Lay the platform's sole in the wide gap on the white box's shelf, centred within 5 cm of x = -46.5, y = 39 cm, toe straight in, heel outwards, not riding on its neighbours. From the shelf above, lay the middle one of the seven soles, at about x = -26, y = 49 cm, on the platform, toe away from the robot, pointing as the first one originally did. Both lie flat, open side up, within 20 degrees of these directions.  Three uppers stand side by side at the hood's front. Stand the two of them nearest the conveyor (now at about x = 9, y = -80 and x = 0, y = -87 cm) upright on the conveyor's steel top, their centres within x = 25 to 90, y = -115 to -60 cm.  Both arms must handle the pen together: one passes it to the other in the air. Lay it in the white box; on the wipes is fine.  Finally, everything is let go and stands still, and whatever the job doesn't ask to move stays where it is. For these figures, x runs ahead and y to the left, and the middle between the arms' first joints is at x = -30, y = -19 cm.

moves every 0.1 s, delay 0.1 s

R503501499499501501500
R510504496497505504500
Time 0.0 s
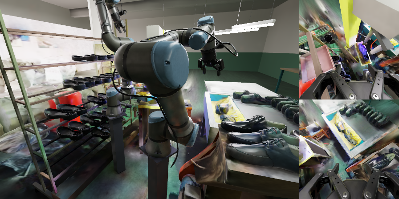C519 R602540462537589528561500421087 L440463624537588529562499422087

R521508490494510510500
R532513484492515515500
R542519476491519520500
R549525468491523523500
R555531458492527526500
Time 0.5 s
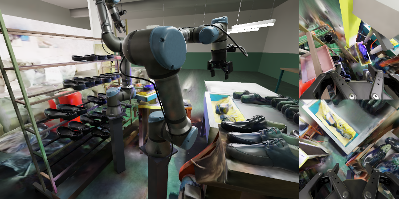C519 R616547454519598510540501408087 L440463624537588529562499422087

R557537448493529528500
R556543439495530529500
R551546433498530529500
R544547431500530527500
R536545432501527525500
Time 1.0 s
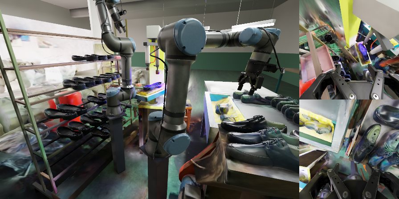C519 R641566427476597504493502400087 L440463624537588529562499422087

R527541439502523521500
R518532451502518516500
R510521469502512509500
R504509486501505504500
R501503497
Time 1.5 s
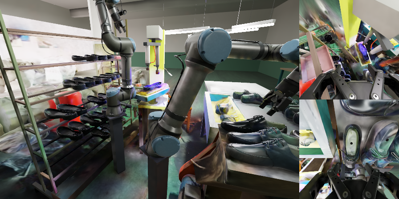C519 R649579408457589515468500405087 L440463624537588529562499422087

hold
hold
hold
R503516500500501500500
R506549500500504500500
R505578499500507500500
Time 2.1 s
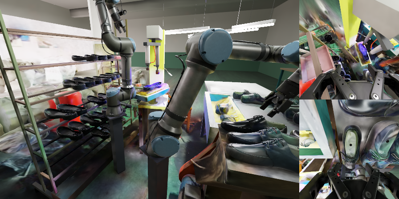C519 R650584408458589515467500406087 L440463624537588529562499422087

R501573499500506501500
R499539499500503501500
R499511500
hold
hold
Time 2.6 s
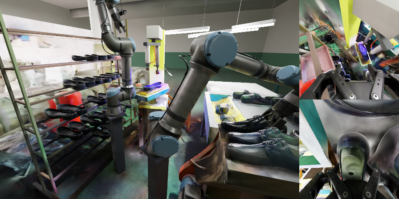C519 R650603407458589518462500408087 L440463624537588529562499422087

hold
R500503499
R500506499
R500505500500500500460
R499502500500500500460
R500500500500500500460
R500500500500500500460
R500499500500500500460
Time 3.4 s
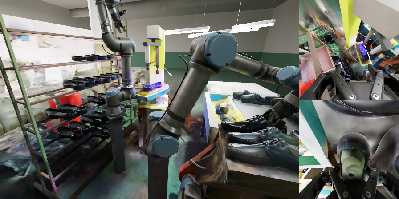C519 R650603407458589518461500408082 L440463624537588529562499422087

R500504500500500500460
R500504500
R500499500
R500500500
R500500500
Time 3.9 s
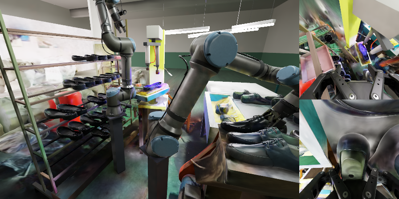C519 R650603407458589518461500408082 L440463624537588529562499422087

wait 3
R499495500
R499490500
R500486500
R502483500
R502483500
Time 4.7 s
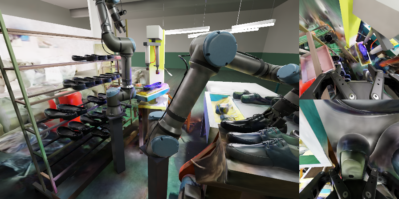C519 R650600407457589518461500408082 L440463624537588529562499422087

R501483500
R501483500
R501483500
R501483500
R501483500
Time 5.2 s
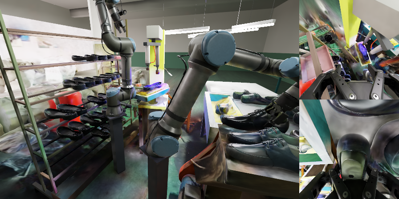C519 R650593407457589518461500408082 L440463624537588529562499422087

R501483500
R501483500
R501485500
R501486500
R501491500
